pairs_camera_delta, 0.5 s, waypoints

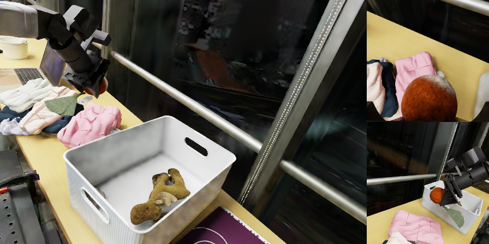R -289 -90 714, 6 33 94, 92 34 -18, 49. Camera 551, 21 -85 -48

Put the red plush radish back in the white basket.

position x=+157 y=+69 z=-99 rotation rx=+3.6 ry=+8.1 rz=+2.2 grip=-40
